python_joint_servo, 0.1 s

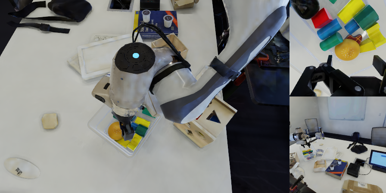R joints 35 65 -5 -79 3 156 5, 658 376 94, 20 6 -98, -40 92 -3, 83. Camera 557 542 647, 4 -45 -89, -100 -7 -1
arm.servo_j([0.603, 1.128, -0.094, -1.381, 0.052, 2.718, 0.087])
arm.gripper.move(0.083)

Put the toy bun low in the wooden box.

arm.servo_j([0.575, 1.183, -0.072, -1.314, 0.051, 2.727, 0.047])
